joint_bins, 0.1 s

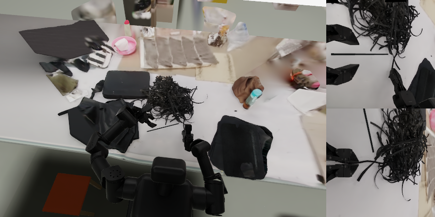R joints -13 -18 18 -112 -51 62 -40, 541 -132 28, 70 9 -71, 12 -99 0, 5. L joints -56 44 -48 -100 20 61 -56, 540 126 136, 22 -52 -82, -92 -39 0, 55. Camera -130 16 1361, 55 4 -83, 11 -99 3

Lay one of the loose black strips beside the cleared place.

137 127 124 115 122 133 121 0 128 128 128 128 128 128 128 127
